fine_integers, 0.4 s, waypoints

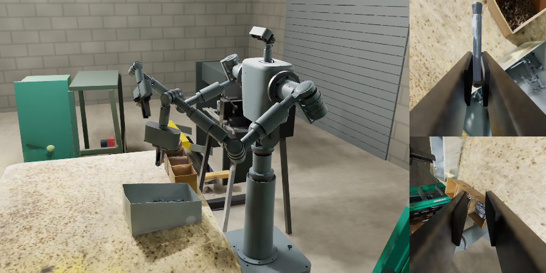R 571 -253 300, 1 65 -76, 30 -72 -62, 22. L 601 148 201, 9 -20 -98, -77 61 -19, 8. Camera 938 1679 887, -32 -88 -34, -94 34 0
57057,-25281,30023,-24073,-3616,-1552,2214,60096,14756,20110,13485,-28064,3413,849

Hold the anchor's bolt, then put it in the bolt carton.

56890,-25574,29708,-24149,-3588,-1505,2193,61303,9149,19211,9388,-29131,4312,0
